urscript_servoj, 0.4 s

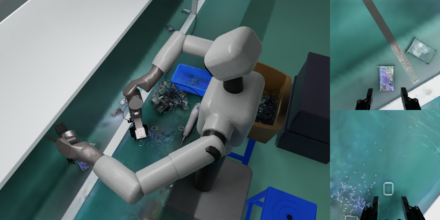R joints 92 -3 -117 -71 38 24 55, 363 113 57, -12 17 -98, 81 58 0, 40. L joints -76 48 83 -63 -48 62 -36, 568 345 82, 24 -14 -96, -50 -87 1, 50. Camera -24 676 1236, 23 -53 -81, -92 -40 0
servoj([1.5989, -0.0440, -2.0411, -1.2418, 0.6662, 0.4129, 0.9644]) # right
rq_move(109) # right
servoj([-1.3272, 0.8328, 1.4534, -1.0991, -0.8445, 1.0817, -0.6207]) # left
rq_move(74) # left

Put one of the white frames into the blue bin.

servoj([1.5824, -0.0494, -2.0465, -1.2312, 0.6606, 0.4097, 0.9517]) # right
rq_move(114) # right
servoj([-1.3314, 0.8336, 1.4595, -1.1006, -0.8516, 1.0795, -0.6162]) # left
rq_move(75) # left
